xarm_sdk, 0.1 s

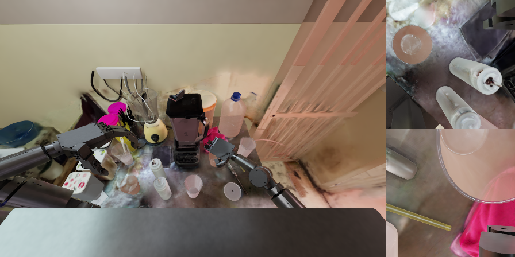R 464 -146 116, 15 -17 -97, -95 -31 -9, 79, tips -58 -47 147, -85 -142 146, -53 -149 141, -6 -90 64. L 302 290 385, -32 -23 -92, 92 -29 -25, 115, tips -61 53 145, -88 180 129, -68 210 124, -11 105 32. Base. Head 0 49. Camera 60 1 818, 66 0 -75, 0 -100 0
right.set_servo_cartesian([464.2, -146.4, 115.6, -174.6, -12.1, -72.8])
right.set_gripper_position(539)
right.move_thumb(-57.9, -47.1, 146.8)
right.move_index(-84.5, -142.4, 146.1)
right.move_middle(-53.3, -149.1, 141.0)
right.move_ring(-5.6, -90.2, 64.2)
left.set_servo_cartesian([302.1, 290.1, 385.0, -164.7, 17.7, 77.4])
left.set_gripper_position(758)
left.move_thumb(-60.5, 53.1, 144.9)
left.move_index(-87.7, 180.5, 129.0)
left.move_middle(-67.9, 209.8, 123.5)
left.move_ring(-11.3, 104.9, 31.8)
base.move(0.0, 0.0, 0.0)
head.move(0.0, 48.7)

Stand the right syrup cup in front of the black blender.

right.set_servo_cartesian([460.2, -147.3, 118.6, -174.5, -12.1, -72.9])
right.set_gripper_position(489)
right.move_thumb(-58.1, -47.2, 146.8)
right.move_index(-85.0, -143.2, 146.3)
right.move_middle(-53.5, -149.4, 141.1)
right.move_ring(-5.6, -90.1, 63.8)
left.set_servo_cartesian([302.1, 290.1, 385.0, -164.6, 17.7, 77.6])
left.set_gripper_position(778)
left.move_thumb(-60.4, 53.8, 144.7)
left.move_index(-87.6, 180.3, 129.0)
left.move_middle(-67.8, 209.6, 123.6)
left.move_ring(-11.1, 104.9, 32.3)
